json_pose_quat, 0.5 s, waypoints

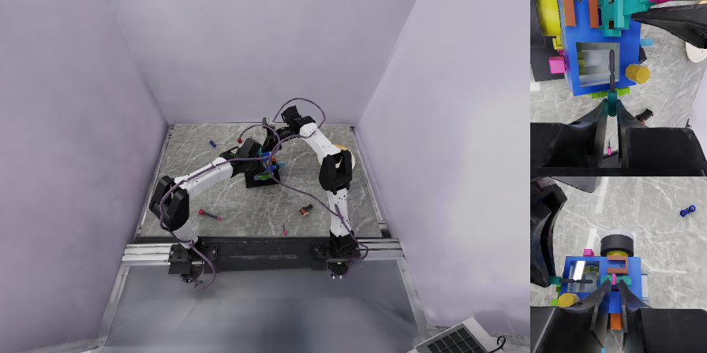R 422 4 186, -12 91 -40, 99 14 1, 11. L 324 9 156, 55 -36 -76, 13 -86 50, 11. Camera -196 22 937, 53 -3 -85, -2 -100 2
{"right": {"position": [0.422, 0.004, 0.186], "rotation": [0.412, -0.547, -0.631, -0.365], "gripper": 0.011}, "left": {"position": [0.324, 0.009, 0.156], "rotation": [0.231, 0.927, 0.133, 0.263], "gripper": 0.011}}

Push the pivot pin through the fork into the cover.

{"right": {"position": [0.422, 0.006, 0.171], "rotation": [0.411, -0.553, -0.629, -0.360], "gripper": 0.000}, "left": {"position": [0.323, 0.009, 0.156], "rotation": [0.231, 0.927, 0.134, 0.261], "gripper": 0.000}}
